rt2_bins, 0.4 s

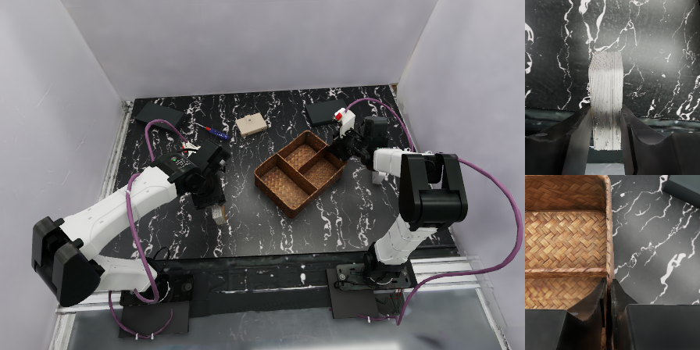R 412 -247 85, 68 53 -50, 62 -78 2, 5. L 201 131 147, 36 -5 -93, 18 -97 13, 25. Camera -153 11 868, 51 -2 -86, -6 -100 -1

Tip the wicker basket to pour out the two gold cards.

0 122 135 148 111 116 128 255 135 93 126 120 126 164 202
